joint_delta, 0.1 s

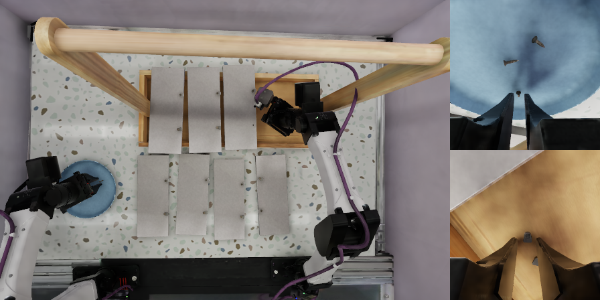R joints 4 130 103 -48 -22 -53, 471 -230 23, 20 40 -90, 87 -50 -3, 22. L joints 12 98 58 -51 -1 -105, 290 330 25, -2 0 -100, 90 44 -2, 14. Camera 378 -20 900, 1 -6 -100, -2 -100 5

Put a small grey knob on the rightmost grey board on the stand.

R500500500501500500500 L503504483522502504499
